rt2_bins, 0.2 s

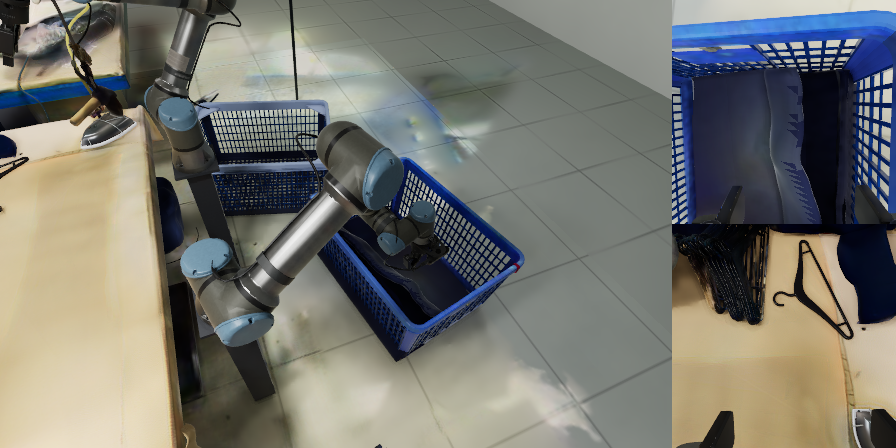R 375 -379 426, 49 0 -87, 2 -100 1, 88. L -679 296 -193, -18 4 -98, 97 19 -17, 75. Camera -88 878 911, -25 -60 -76, -93 37 2

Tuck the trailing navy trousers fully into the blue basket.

1 128 128 128 128 128 128 0 128 128 128 128 128 128 39
